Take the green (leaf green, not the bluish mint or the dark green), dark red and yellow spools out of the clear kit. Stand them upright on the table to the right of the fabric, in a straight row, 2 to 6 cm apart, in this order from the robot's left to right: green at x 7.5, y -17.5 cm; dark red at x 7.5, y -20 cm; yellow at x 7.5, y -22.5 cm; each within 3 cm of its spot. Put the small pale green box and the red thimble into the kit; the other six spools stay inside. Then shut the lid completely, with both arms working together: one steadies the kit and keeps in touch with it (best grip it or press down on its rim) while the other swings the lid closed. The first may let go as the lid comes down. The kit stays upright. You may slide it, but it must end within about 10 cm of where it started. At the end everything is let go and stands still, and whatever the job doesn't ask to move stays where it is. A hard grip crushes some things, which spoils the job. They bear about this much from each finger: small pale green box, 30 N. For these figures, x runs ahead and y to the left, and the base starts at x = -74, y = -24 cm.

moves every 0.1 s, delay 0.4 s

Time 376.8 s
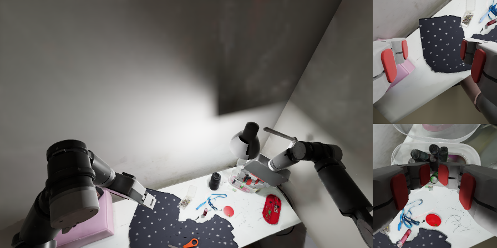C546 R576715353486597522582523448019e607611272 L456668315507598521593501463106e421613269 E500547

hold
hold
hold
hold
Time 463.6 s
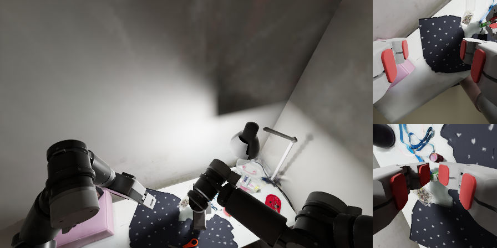C546 R518716320509596525495526404018e559601266 L456668315507598521593501463104e421613268 E500547

hold
hold
hold
hold
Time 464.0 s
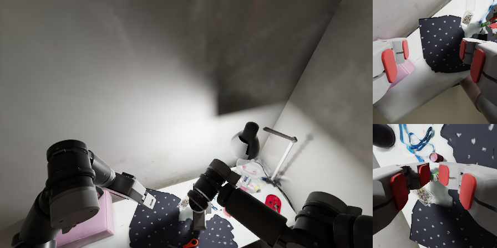C546 R518716320509596525495526404018e559601266 L456668315507598521593501463105e421613268 E500547

hold
hold
hold
hold
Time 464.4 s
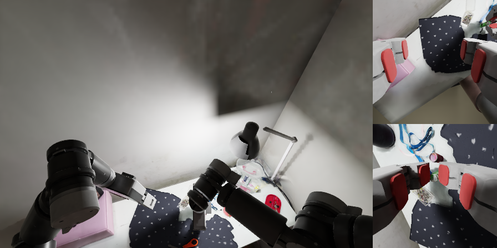C546 R518716320509596525495526404018e559601266 L456668315507598521593501463106e421613268 E500547

hold
hold
hold
hold
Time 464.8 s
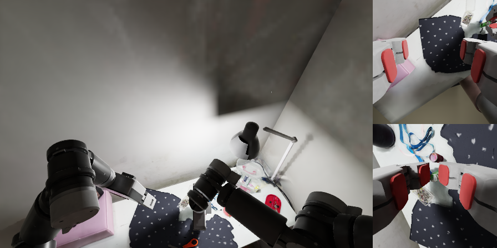C546 R518716320509596525495526404018e559601266 L456668315507598521593501463105e421613268 E500547

hold
hold
hold
hold
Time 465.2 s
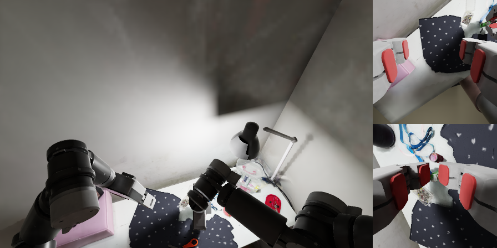C546 R518716320509596525495526404018e559601266 L456668315507598521593501463105e421613268 E500547

hold
hold
hold
hold
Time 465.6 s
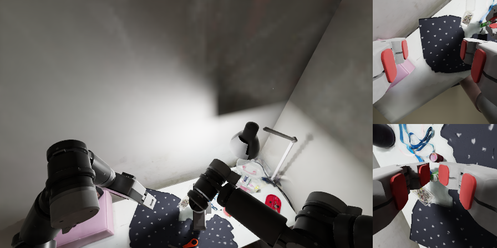C546 R518716320509596525495526404018e559601266 L456668315507598521593501463106e421613268 E500547

hold
hold
hold
hold
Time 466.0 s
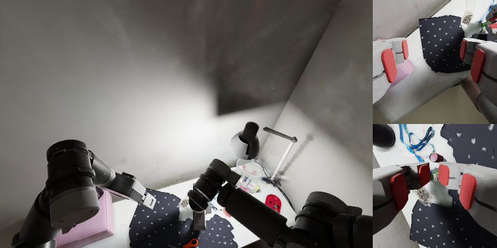C546 R518716320509596525495526404018e559601266 L456668315507598521593501463105e421613269 E500547

hold
hold
hold
hold
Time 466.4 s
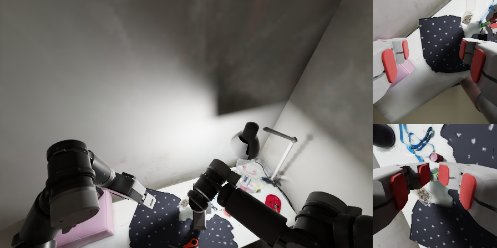C546 R518716320509596525495526404018e559601266 L456668315507598521593501463105e421613269 E500547

hold
hold
hold
hold
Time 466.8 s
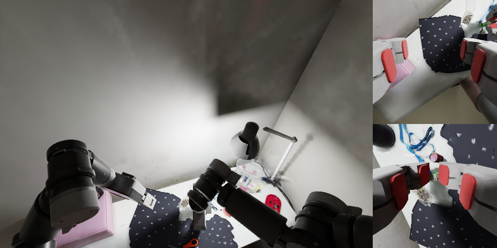C546 R518716320509596525495526404018e559601266 L456668315507598521593501463106e421613269 E500547

hold
hold
hold
hold
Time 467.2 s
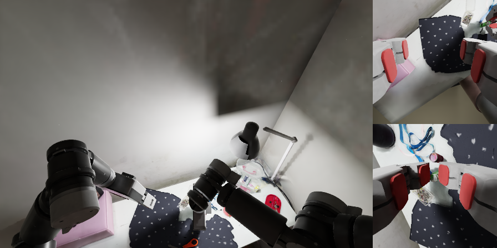C546 R518716320509596525495526404018e559601266 L456668315507598521593501463104e421613269 E500547

hold
hold
hold
hold
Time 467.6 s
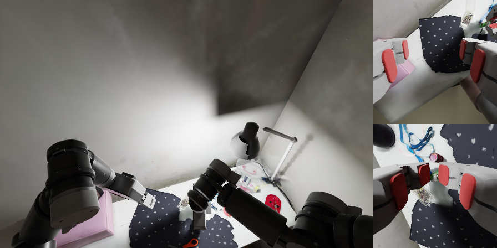C546 R518716320509596525495526404018e559601266 L456668315507598521593501463105e421613269 E500547

hold
hold
hold
hold
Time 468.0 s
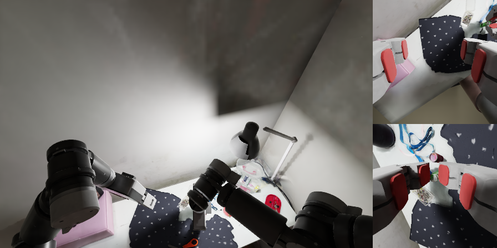C546 R518716320509596525495526404018e559601266 L456668315507598521593501463105e421613269 E500547

hold
hold
hold
hold
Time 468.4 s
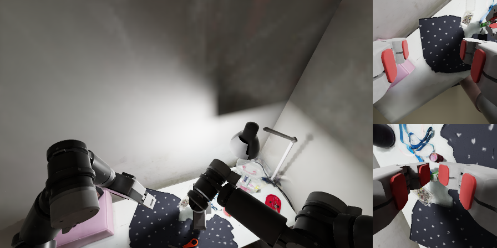C546 R518716320509596525495526404018e559601266 L456668315507598521593501463104e421613269 E500547

hold
hold
hold
hold
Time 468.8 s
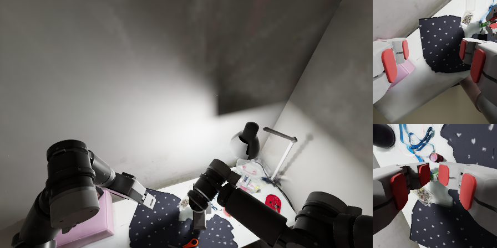C546 R518716320509596525495526404018e559601266 L456668315507598521593501463105e421613269 E500547

hold
hold
hold
hold
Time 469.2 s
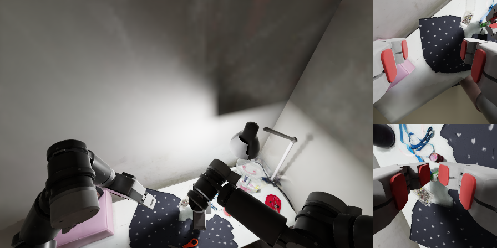C546 R518716320509596525495526404018e559601266 L456668315507598521593501463105e421613269 E500547

hold
hold
hold
hold
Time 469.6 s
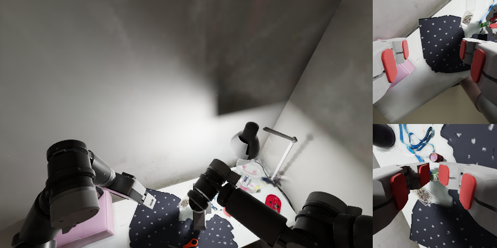C546 R518716320509596525495526404018e559601266 L456668315507598521593501463104e421613269 E500547

hold
hold
hold
hold
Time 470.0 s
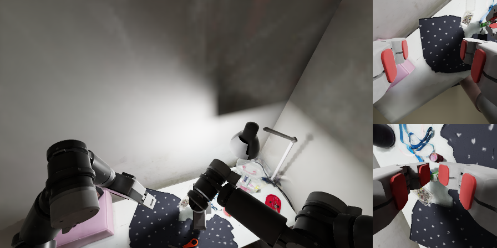C546 R518716320509596525495526404018e559601266 L456668315507598521593501463106e421613269 E500547

R500501500
R500502500
hold
R500501501
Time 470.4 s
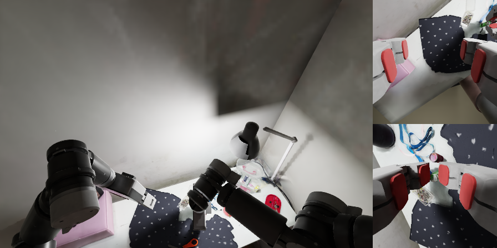C546 R518716320509596525495526404018e559601266 L456668315507598521593501463105e421613269 E500547

R500502500
hold
hold
hold
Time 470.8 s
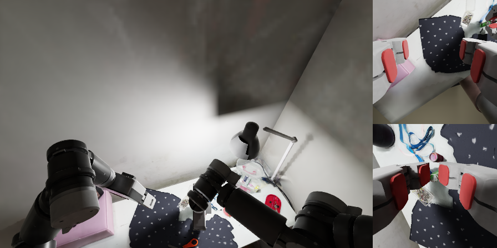C546 R518716320509596525494526404018e559601266 L456668315507598521593501463105e421613269 E500547

hold
hold
hold
hold
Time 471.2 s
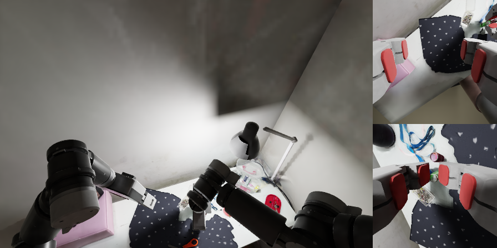C546 R518716320509596526495526404018e559600266 L456668315507598521593501463105e421613269 E500547

hold
hold
hold
hold
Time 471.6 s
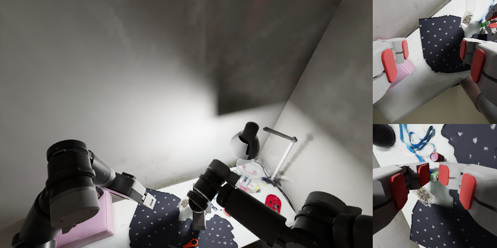C546 R518716320509596526495526404018e559600266 L456668315507598521593501463104e421613269 E500547

hold
hold
hold
hold
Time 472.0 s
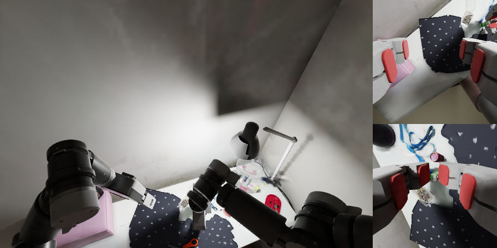C546 R518716320509596526495526404018e559600266 L456668315507598521593501463105e421613269 E500547

hold
hold
hold
hold
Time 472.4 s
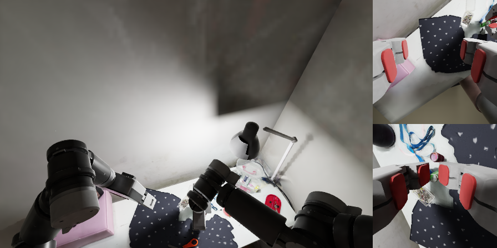C546 R518716320509596526495526404018e559600266 L456668315507598521593501463106e421613269 E500547

hold
hold
hold
hold
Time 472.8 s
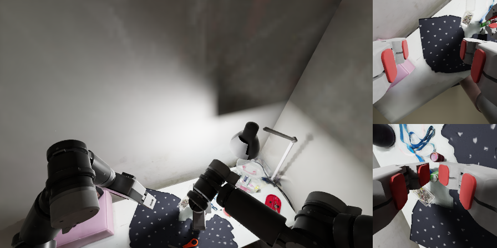C546 R518716320509596526495526404018e559600266 L456668315507598521593501463104e421613269 E500547

hold
hold
hold
hold
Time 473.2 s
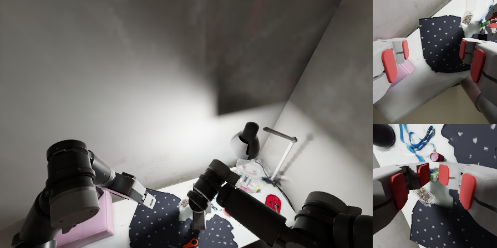C546 R518716320509596526495526404018e559600266 L456668315507598521593501463105e421613269 E500547

hold
hold
hold
hold
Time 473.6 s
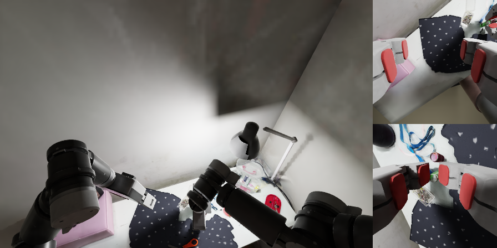C546 R518716320509596526495526404018e559600266 L456668315507598521593501463106e421613269 E500547

hold
hold
hold
hold
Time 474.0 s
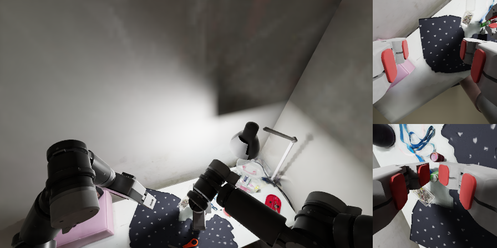C546 R518716320509596526495526404018e559600266 L456668315507598521593501463104e421613269 E500547

hold
hold
hold
hold
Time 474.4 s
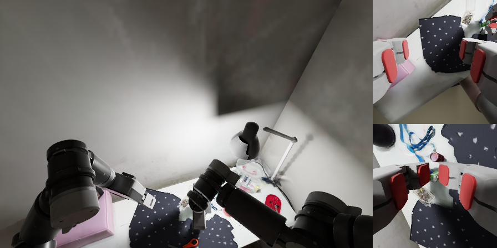C546 R518716320509596526495526404018e559600266 L456668315507598521593501463105e421613269 E500547

hold
hold
hold
hold
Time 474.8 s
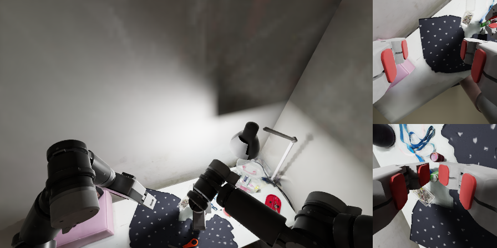C546 R518716320509596526495526404018e559600266 L456668315507598521593501463105e421613269 E500547

hold
hold
hold
hold
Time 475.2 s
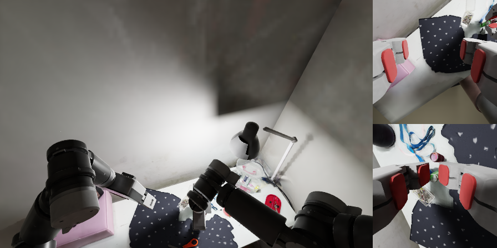C546 R518716320509596526495526404018e559600266 L456668315507598521593501463104e421613269 E500547

hold
hold
hold
hold
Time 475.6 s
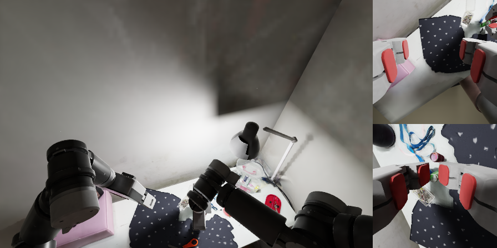C546 R518716320509596526495526404018e559600266 L456668315507598521593501463105e421613269 E500547

hold
hold
hold
hold
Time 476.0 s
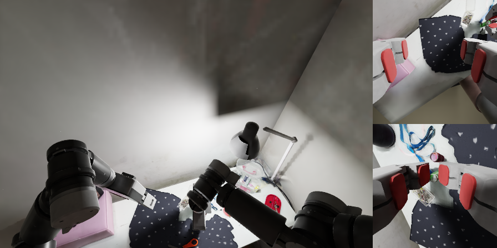C546 R518716320509596526495526404018e559600266 L456668315507598521593501463105e421613269 E500547

R500500500500500500515
R500499500500500500515
hold
hold
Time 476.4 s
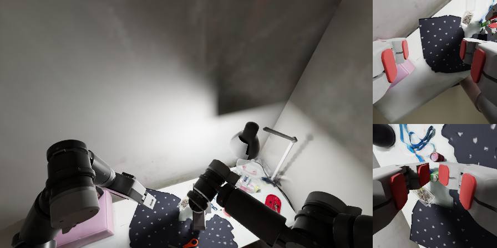C546 R518716320509596526495526404018e559600266 L456668315507598521593501463104e421613269 E500547

R499499500
hold
R500499500
hold
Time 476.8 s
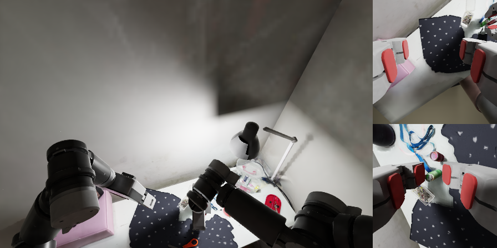C546 R517716320509596526495526404032e559600266 L456668315507598521593501463105e421613269 E500547

R500498500
R500497500
R499495501
R500493500
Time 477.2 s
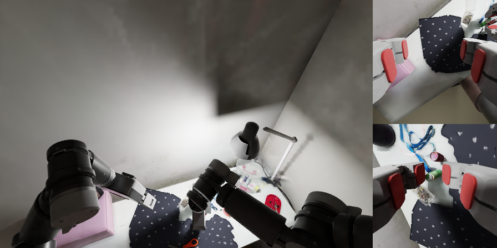C546 R517716320509596526495526404033e559600266 L456668315507598521593501463106e421613269 E500547

R499491500
R499489500
R500487500
R500486501
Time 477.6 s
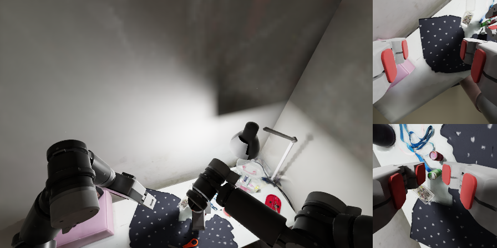C546 R517715320509596525494526404033e559601266 L456668315507598521593501463105e421613269 E500547

R499490501
R500490501
R501487501
R500489501e504498506
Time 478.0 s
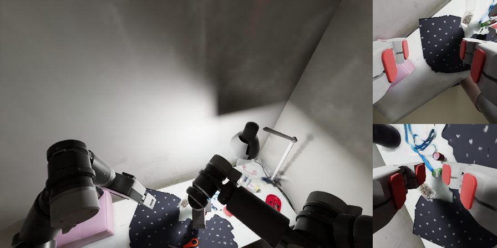C546 R517710319509596525494526404033e560601266 L456668315507598521593501463104e421613269 E500547

R500491501e504497506
R502491502
R501495501
hold
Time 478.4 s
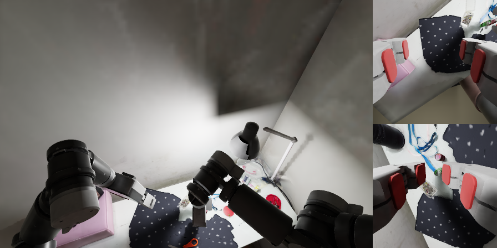C546 R517705319509596525494526404033e561602266 L456668315507598521593501463105e421613269 E500547

hold
hold
hold
hold
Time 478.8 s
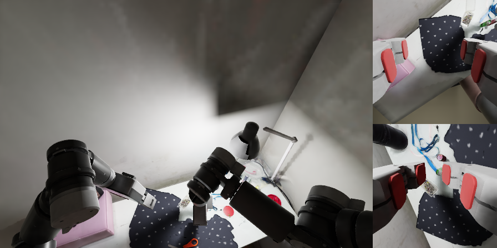C546 R517702320509596525494526404033e562601268 L456668315507598521593501463105e421613269 E500547

hold
hold
hold
hold
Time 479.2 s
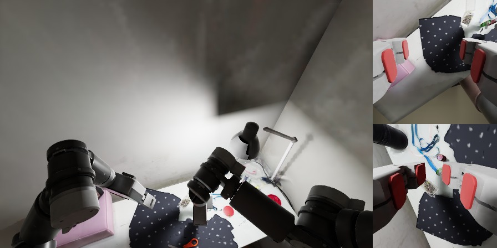C546 R517702320509596525494526404033e562601268 L456668315507598521593501463104e421613269 E500547

hold
hold
hold
hold
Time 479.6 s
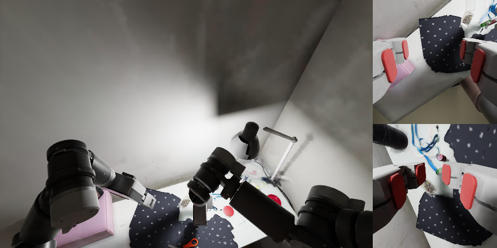C546 R517702320509596525494526404033e562601268 L456668315507598521593501463105e421613269 E500547

hold
hold
hold
hold
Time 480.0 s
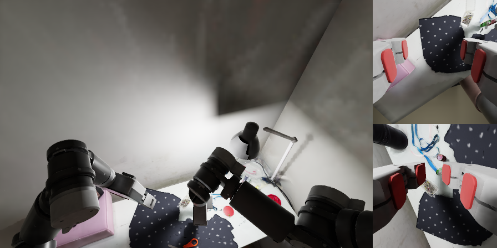C546 R517702320509596525494526404033e562601268 L456668315507598521593501463105e421613269 E500547

hold
hold
hold
hold
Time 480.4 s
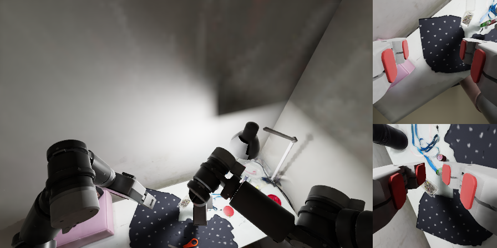C546 R517702320509596525494526404033e562601268 L456668315507598521593501463104e421613269 E500547

hold
hold
hold
hold
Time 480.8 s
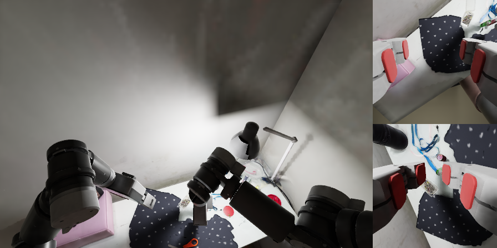C546 R517702320509596525494526404033e562601268 L456668315507598521593501463105e421613269 E500547

hold
hold
hold
hold
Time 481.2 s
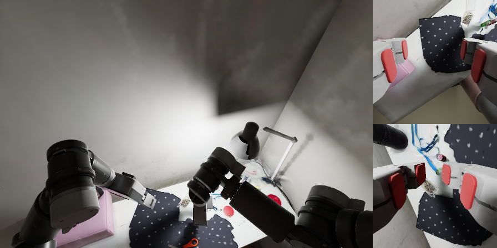C546 R517702320509596525494526404033e562601268 L456668315507598521593501463105e421613269 E500547

hold
hold
hold
hold
